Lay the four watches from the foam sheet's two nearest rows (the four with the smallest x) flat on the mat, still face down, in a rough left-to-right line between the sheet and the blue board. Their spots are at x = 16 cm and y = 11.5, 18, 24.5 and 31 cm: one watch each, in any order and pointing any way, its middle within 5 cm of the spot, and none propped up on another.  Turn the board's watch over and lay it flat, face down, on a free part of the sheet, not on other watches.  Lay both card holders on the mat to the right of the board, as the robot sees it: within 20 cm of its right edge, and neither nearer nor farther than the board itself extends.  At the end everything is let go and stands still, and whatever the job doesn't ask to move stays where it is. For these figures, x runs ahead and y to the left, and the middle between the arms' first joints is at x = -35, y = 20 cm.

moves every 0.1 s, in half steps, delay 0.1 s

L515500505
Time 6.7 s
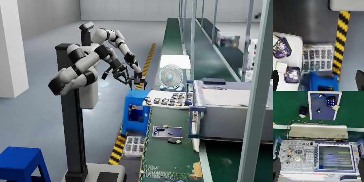C520 R489628628556583494508501600089e401623594 L504681735498600503400498509089e459592793

L536496513499502499500
L556496522499504499500
L568494527499504496500
L575496528499504499500e513492491
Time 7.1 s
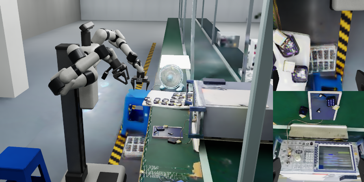C520 R489628628556583494508501600089e401623594 L511681737498600501401498512089e459592793

L575496525499506499500e517496489
L567490520499504496500
L553490513499504496500
L532492505
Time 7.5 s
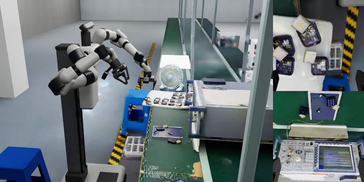C520 R489628628556583494508501600089e401623594 L523681742499600500401499516089e461592791

L517494506
L506496500
L506496500
L507496499
L508496500
L506496500
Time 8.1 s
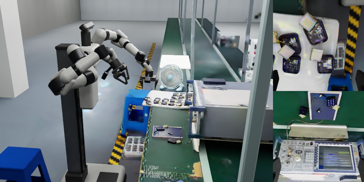C520 R489628628556583494508501600089e401623594 L525681742499600500401499517089e462592791

L504498502
hold
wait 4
L496504520500500500471
L493508539500500500471
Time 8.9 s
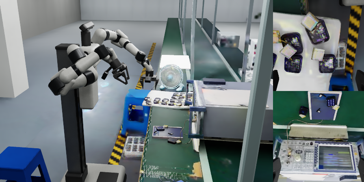C520 R489628628556583494508501600089e401623594 L526680742499600500401499517083e462592791

L486520573500498500483
L484528600
L484558583
L488582555
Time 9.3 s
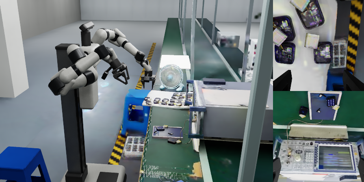C520 R489628628556583494508501600089e401623594 L524686757500600500401500516059e457591794

L489582518
L492566497
L496534490
L497512494
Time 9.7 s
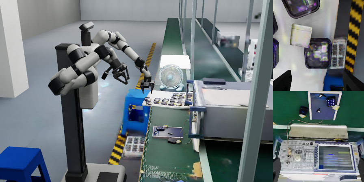C520 R489628628556583494508501600089e401623594 L523697760499600500401499516059e458595794

hold
hold
hold
L500512500
L499524501500498500500
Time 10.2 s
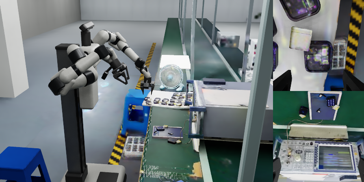C520 R489628628556583494508501600089e401623594 L523698760500600500401500516059e459597794

L497536500
L496538498
L496532498
L497528500
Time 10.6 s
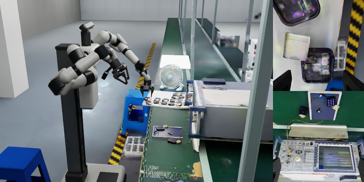C520 R489628628556583494508501600089e401623594 L523704760499600500401499515059e460600794

L499520499
L499516499
L499512499
L500510500
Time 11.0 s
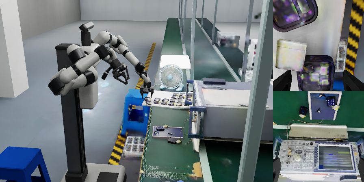C520 R489628628556583494508501600089e401623594 L522708760499600500401499515059e461602793

L500506500
hold
hold
hold
L500502500500500500469
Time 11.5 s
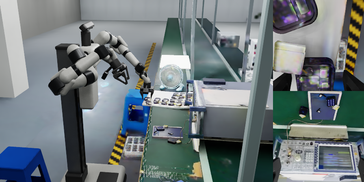C520 R489628628556583494508501600089e401623594 L522709760499600500401499515059e461603793

L500502500500500500469
L497502500500500500480
L497502500500500500490
L497500500500500500491
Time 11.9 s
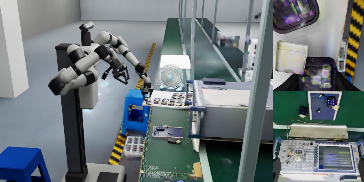C520 R489628628556583494508501600089e401623594 L522709760499600500401499515039e461601793

L500500500500500500491
L500484500
L499468501
L502440496
L507418496500502500490
L524436453501514499490
L537466411501526499490
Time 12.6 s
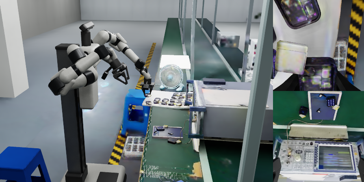C520 R489628628556583494508501600089e401623594 L524699758499600500402499517039e460598793

L546486370499536499490
L545494360496538501490
L544494371500536500490
L544494374500536500490
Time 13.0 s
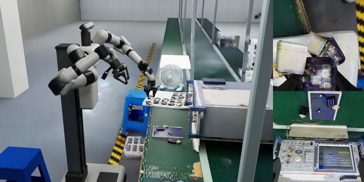C520 R489628628556583494508501600089e401623594 L531697733498600501409498541039e471605785

L536494366499538499490
L533494365499536499490
L529494367499536499490
L531494365499536499490
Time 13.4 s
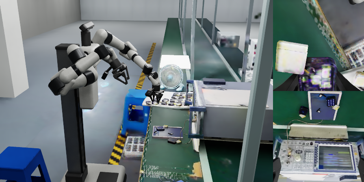C520 R489628628556583494508501600089e401623594 L537698708499600500422499563039e482613772

L531494365499536499490
L529494364500536500490
L526494364500536500490
L525494362499536499490
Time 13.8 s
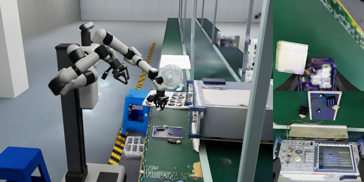C520 R489628628556583494508501600089e401623594 L543699684499600501440499580039e490618752

L522500368499536499490
L519508373500534500490
L506530418500520503490
L495548456499508501490
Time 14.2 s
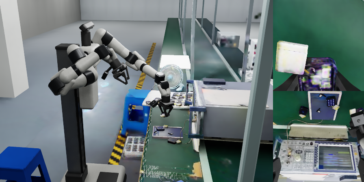C520 R489628628556583494508501600089e401623594 L549700664501600501457500590039e493621732

L495546486
L498540504
L501520499
L500510492
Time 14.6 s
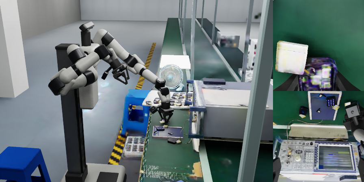C520 R489628628556583494508501600089e401623594 L548709662500600501458499591039e492623724

L499504490
L500506497
hold
hold
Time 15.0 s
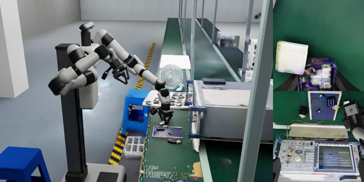C520 R489628628556583494508501600089e401623594 L548710661500600500458500591039e492624723

hold
hold
L501496499500500500518
L500496500500500500518
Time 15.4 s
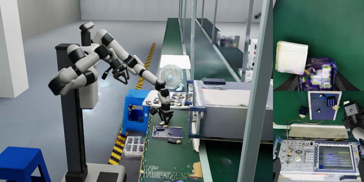C520 R489628628556583494508501600089e401623594 L548710661500600500458500591040e492624723

L500474500500500500514
L501452501
L503428530500494500500
L507420564501486499500
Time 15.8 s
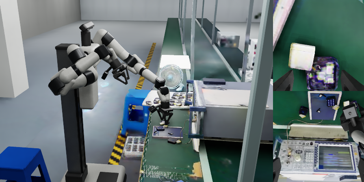C520 R489628628556583494508501600089e401623594 L546702658499600497458502591054e492622729

L507446619504474499500
L507472652507468499500
L501490668507464502500
L498488663504464502500
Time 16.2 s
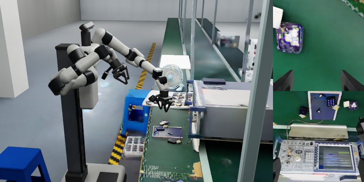C520 R489628628556583494508501600089e401623594 L546695682499600499442500581054e491616750

L497480656501464499500
L497476653501466499500
L496478654503466500500
L494480655503464500500
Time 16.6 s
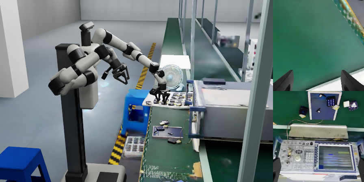C520 R489628628556583494508501600089e401623594 L545691710499600499425500566054e484609770

L493480651503464500500
L492478650503464500500
L492478650501464499500
L492476647501466499500
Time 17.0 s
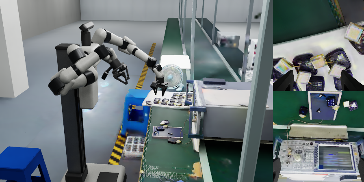C520 R489628628556583494508501600089e401623594 L543689734498600499413499549054e475603782

L496512619501472499500
L494550588500478500500
L489574541500490503500
L483574513500498506500
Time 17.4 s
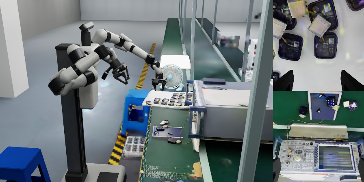C520 R489628628556583494508501600089e401623594 L544693757501600500405501532054e469600788

L493540495
L497512491
hold
hold
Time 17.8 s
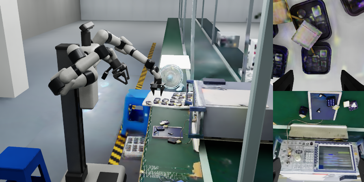C520 R489628628556583494508501600089e401623594 L542699756499600500406499533054e470604787

hold
L500510500500500500506
L503520500500500500506
L501530499
L496538496
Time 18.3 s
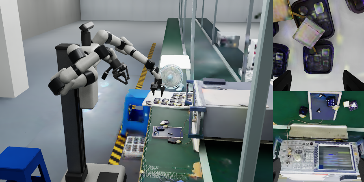C520 R489628628556583494508501600089e401623594 L543702757499600500406499533059e470605787

L496534496
L499526496
L500518497
L500514497
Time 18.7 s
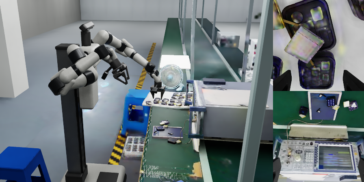C520 R489628628556583494508501600089e401623594 L543707756499600500406499533059e471608786

L499510499
L499510499
L501506499
L500504497
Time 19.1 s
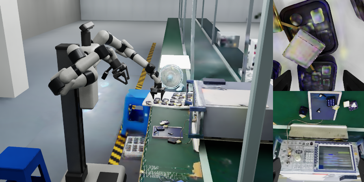C520 R489628628556583494508501600089e401623594 L543708756499600500406499533059e472609786

hold
hold
L499502499500500500469
L499502499500500500469
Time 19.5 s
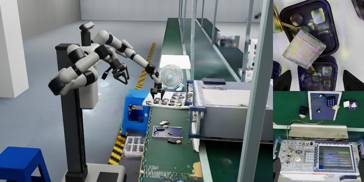C520 R489628628556583494508501600089e401623594 L543708756499600500406499533054e472610785

L499502499500500500480
L500500497500500500490
L499500499500500500490
L499500499500500500490
L500484500
L500468503
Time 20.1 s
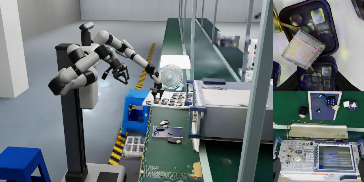C520 R489628628556583494508501600089e401623594 L543708756499600500406499533039e471609786

L500440494
L504416499501502499490
L510436452501514499490
L512470407501524499490
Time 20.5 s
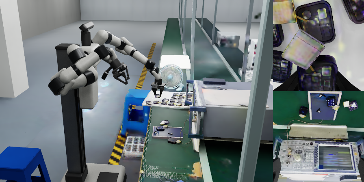C520 R489628628556583494508501600089e401623594 L544696753500600500407500536039e472606785

L508496367499532501490
L503502350497536503490
L508498362500534500490
L511496367500532500490
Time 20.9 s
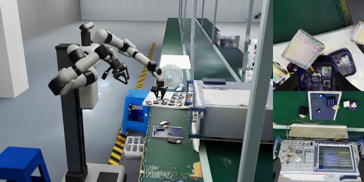C520 R489628628556583494508501600089e401623594 L545697730500600499415500553039e478608779

L512498369500532500490
L512498369500532500490
L512498366500534500490
L511496365500534500490
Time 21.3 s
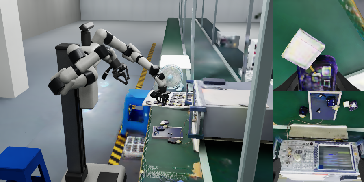C520 R489628628556583494508501600089e401623594 L546699702499600500431499573039e487615763

L512500369500530500490
L509506374500530500490
L503528421500518500490
L497550462499508501490
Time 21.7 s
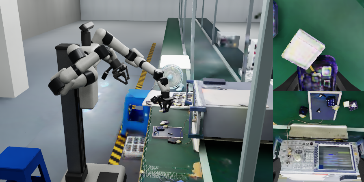C520 R489628628556583494508501600089e401623594 L549699678501600500446501584039e492620747

L496552496
L500544511
L501522501
L503510497
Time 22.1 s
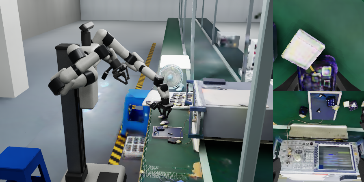C520 R489628628556583494508501600089e401623594 L548709679499600500446499584039e492624742

L500506494
L500508500
L500506503
hold
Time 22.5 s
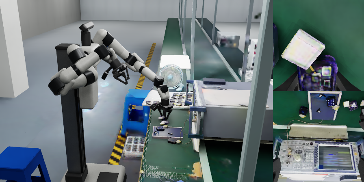C520 R489628628556583494508501600089e401623594 L549710679500600500446500584039e492625741

hold
L503498500
L504498502
hold
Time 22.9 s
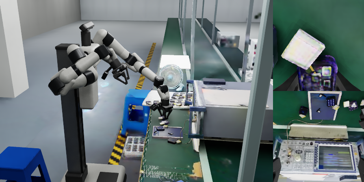C520 R489628628556583494508501600089e401623594 L549710679499600500446500584039e491625741

hold
hold
L500498500501500499518
L500496500500500500518
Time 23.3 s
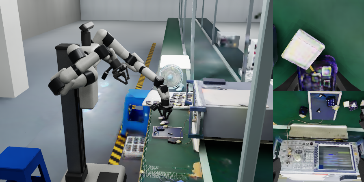C520 R489628628556583494508501600089e401623594 L549710679500600500446500584041e492624741

L500476500500500500514
L500454503
L499426525501490499500
L499418561503478500500
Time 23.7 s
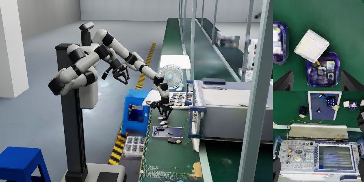C520 R489628628556583494508501600089e401623594 L548704677500600498446502584054e491622744

L491442614504460502500
L489466647506446500500
L484482662504442502500
L481482659504442502500
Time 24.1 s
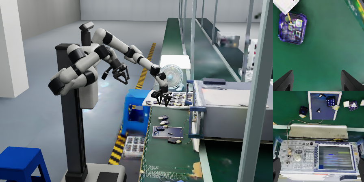C520 R489628628556583494508501600089e401623594 L546692700500600499422501562054e487613763

L480478652501442501500
L479476648501444501500
L480476649503444500500
L480474649503442500500
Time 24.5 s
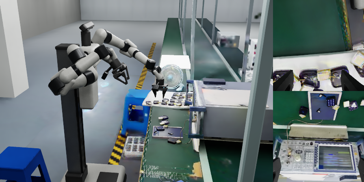C520 R489628628556583494508501600089e401623594 L542688727499600499404499528054e478606779

L483512620501454501500
L484552591501466501500
L480576540500482506500
L478576515500494506500
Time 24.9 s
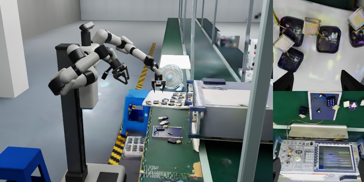C520 R489628628556583494508501600089e401623594 L542691745502600500400502505054e472604786

L493542501
L495516494
L496504498
hold
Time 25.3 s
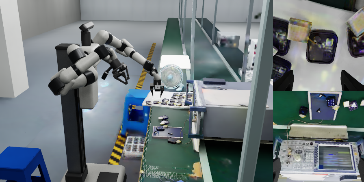C520 R489628628556583494508501600089e401623594 L541698746500600500400500503054e472608786

hold
L496512496500506500500
L495522491501514501500
L493532490500514503500
L490538490500512503500
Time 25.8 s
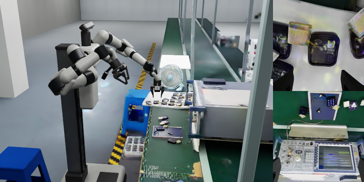C520 R489628628556583494508501600089e401623594 L541700745501600500400501509054e472609785

L490536495500506503500
L492532497
L496522498
L497516497
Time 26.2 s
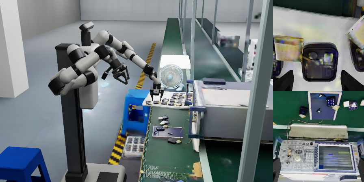C520 R489628628556583494508501600089e401623594 L540706744500600500401500513054e473612784

L497512497
L499512499
L499508499
L497506500
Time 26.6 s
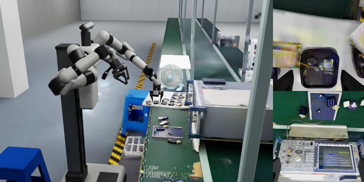C520 R489628628556583494508501600089e401623594 L540708744500600500401500513054e473613784

L497502497
L499502499
hold
hold
L497502500
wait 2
L499502499500500500474
L500500500500500500474
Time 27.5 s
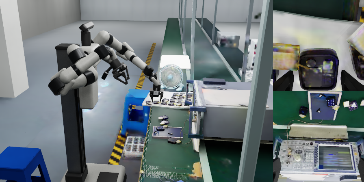C520 R489628628556583494508501600089e401623594 L540708744499600500401499513049e473613784

L500500500500500500484
L500500500500500500491
L500500500500500500491
L500500500500500500491
L500484500
L500466500
L502440496
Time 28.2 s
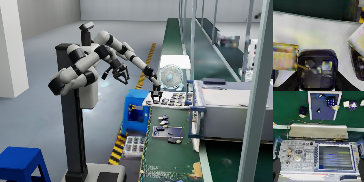C520 R489628628556583494508501600089e401623594 L539707742499600499401499514039e473612784

L506420497
L516442455501490499490
L523472410501484499490
L522494365497486500490
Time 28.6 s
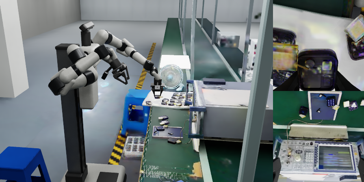C520 R489628628556583494508501600089e401623594 L542696740500600502400500507039e474609782

L520502354496488501490
L525502365499484501490
L528500371500484500490
L523506372499488499490
